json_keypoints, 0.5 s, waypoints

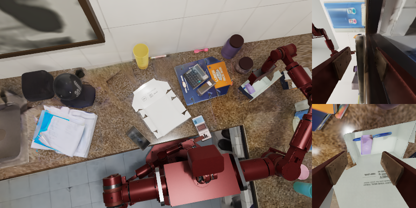R 474 -526 137, -15 -7 -99, 35 -94 1, 55. L 188 -138 3, 22 -97 0, 1 0 -100, 38. Camera 164 163 1345, 22 -4 -98, -17 -99 0
{"right": {"points": [492.6, -517.7, 255.7, 461.0, -490.7, 137.0, 487.5, -561.0, 137.8]}, "left": {"points": [160.9, -21.3, 3.5, 188.0, -138.2, -25.4, 187.7, -138.3, 32.3]}}

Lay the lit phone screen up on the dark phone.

{"right": {"points": [492.3, -521.2, 251.2, 460.2, -493.6, 132.8, 486.2, -564.1, 133.1]}, "left": {"points": [166.7, -38.2, 4.0, 193.7, -155.2, -23.7, 193.2, -155.2, 32.3]}}
